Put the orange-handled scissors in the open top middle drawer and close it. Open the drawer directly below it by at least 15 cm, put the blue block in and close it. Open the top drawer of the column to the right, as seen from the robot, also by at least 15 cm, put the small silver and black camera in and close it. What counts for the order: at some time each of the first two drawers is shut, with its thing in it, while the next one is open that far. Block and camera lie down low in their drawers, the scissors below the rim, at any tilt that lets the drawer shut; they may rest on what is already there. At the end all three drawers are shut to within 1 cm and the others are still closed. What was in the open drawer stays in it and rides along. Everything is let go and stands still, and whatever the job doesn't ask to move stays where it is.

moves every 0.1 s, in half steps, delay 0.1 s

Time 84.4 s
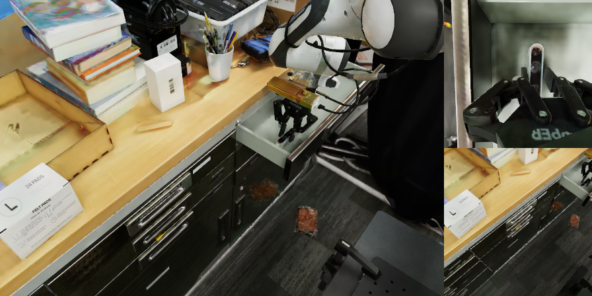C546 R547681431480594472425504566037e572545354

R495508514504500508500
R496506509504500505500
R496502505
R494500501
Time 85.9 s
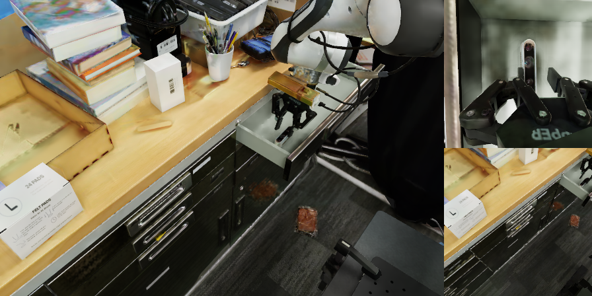C546 R546677435475594477425496566039e574543353

R540362448510500520500
R561386423508498523500
R593432392508496530493
R618466371507494535493
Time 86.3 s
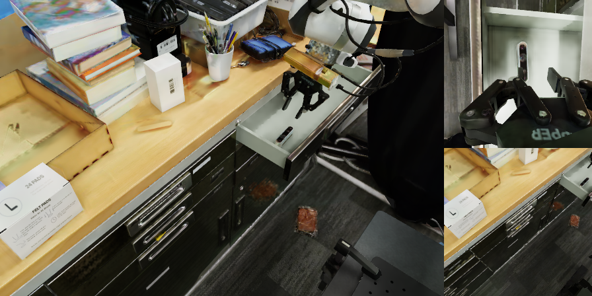C546 R550659434466592483426484565038e580531346

R628490363509496536491
R627500365509496536500
R592518389511496530494
R559532412512498524500
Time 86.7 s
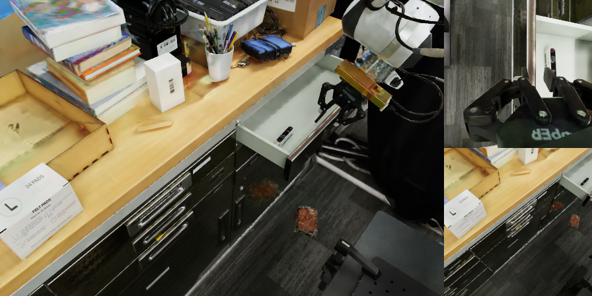C546 R570660420450585486429468563027e591524340

R517556443511498515500
R489576467510498510500
R470572493508498503500
R463562507506500502500
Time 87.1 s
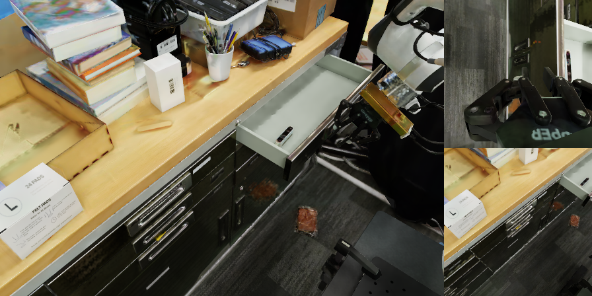C546 R574669412442581492433457560026e596525341

R464538519
R470518528
R467506535506500502500
R460502542509502504500
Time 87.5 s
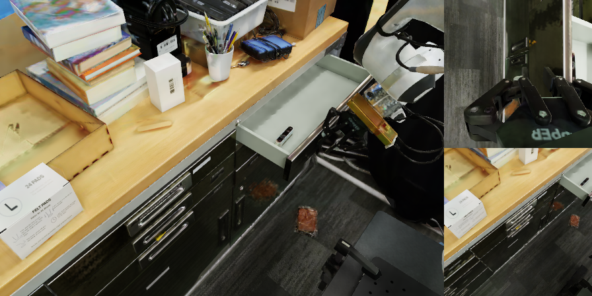C546 R570673414441580493433456559026e595529345

R435504562519506511500
R411506582529508518500
R395506597538510520500
R389506602541512522500
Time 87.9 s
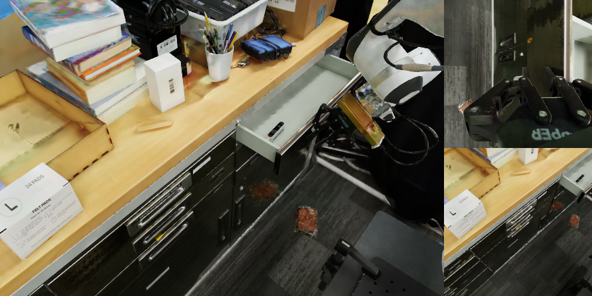C546 R562674422436577502437447556025e595531347

R386506603543516519500
R389504602544518517500
R402502592537516514500
R413502580529514511500
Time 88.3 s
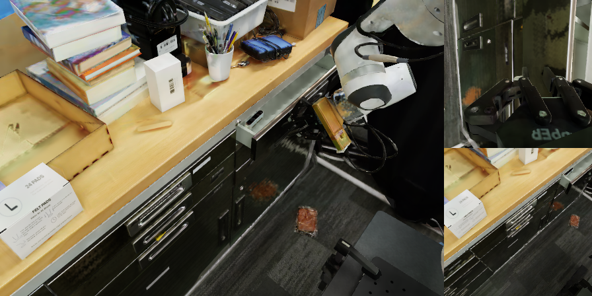C546 R546675435431568524447430548025e594537351

R434500564518508506500
R450500552510504503500
R462500542
R467500535
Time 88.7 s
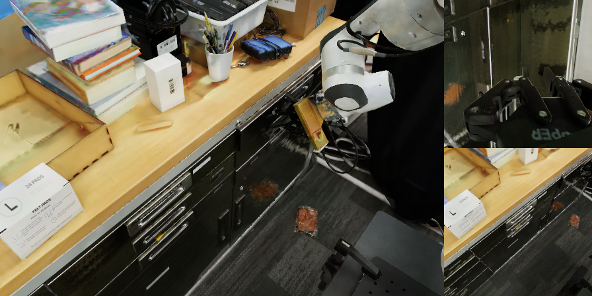C546 R536675443429563533452424543025e593542355

R477500525
R500500500500500500500
hold
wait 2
R507496500501502498540
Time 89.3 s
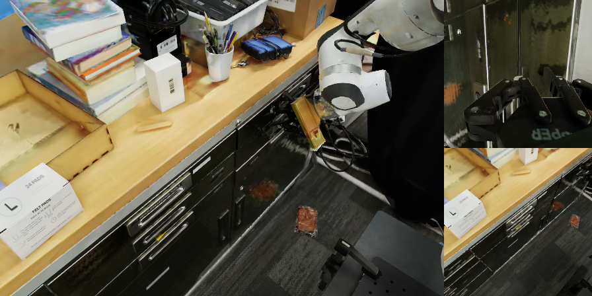C546 R535675445429562533452423543025e593543355

R513494499501504496540
R533482499501508491540
R548470498503512485540
R572454493505516479539
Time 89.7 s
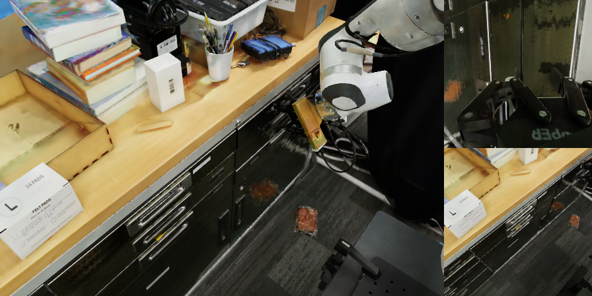C546 R538676445432564535452424544050e593542355

R592442485507520473530
R596442473506520472521
R592444465504518474513
R571454463501512478500
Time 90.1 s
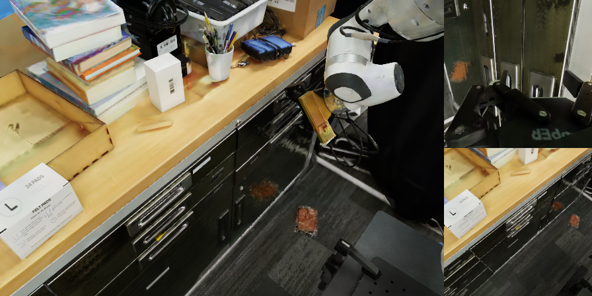C546 R549671448443569545449428547082e593537352

R553466464500508483500
R533478467498504489500
R522486469499500492500
R516490472499498494500
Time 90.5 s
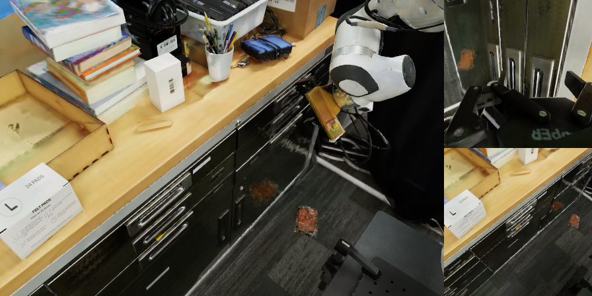C546 R555667447450572548447430549084e592532348

R513492475
R512490477
R512490477
R510488480
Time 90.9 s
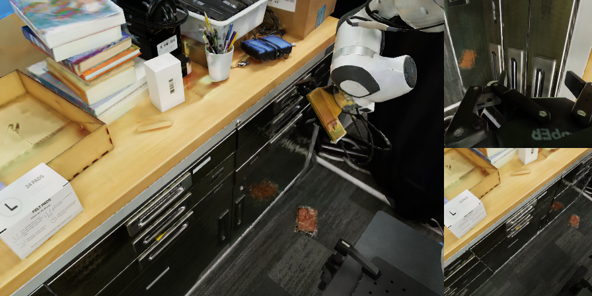C546 R556667446450572548446431548084e592532348

R506490485
R501492491
R500496497
hold
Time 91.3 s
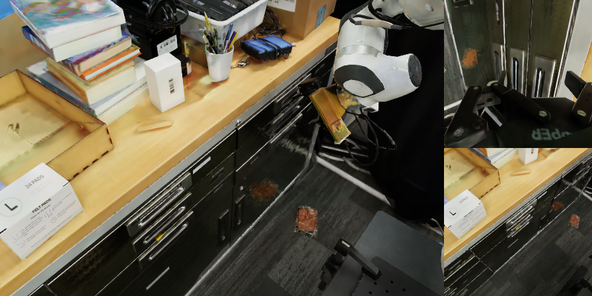C546 R557665443451573547445432548084e592529346

R498504503
R498506503
R498506503
R498506503
R498506503
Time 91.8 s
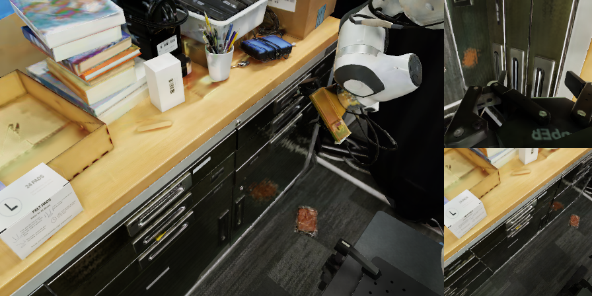C546 R557665443451573547445432548084e592529346

R499504504
R499504504
R499504504
R499504504
R499504504
R499504504
R499504504
R499502504
R499500504
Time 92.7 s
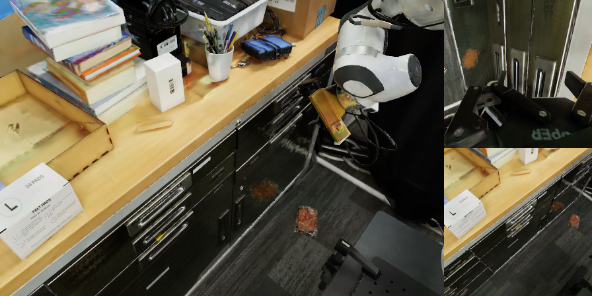C546 R557665443451573547445432548084e592529346

R499500504
hold
hold
hold
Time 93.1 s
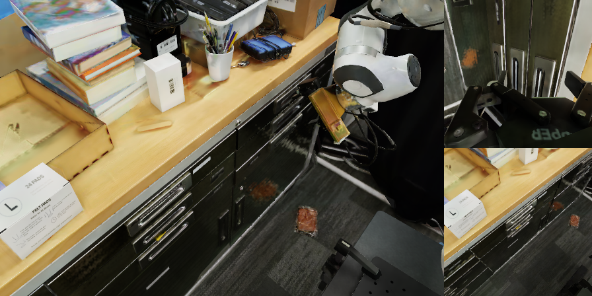C546 R557666444451573547445432548084e592530346

done
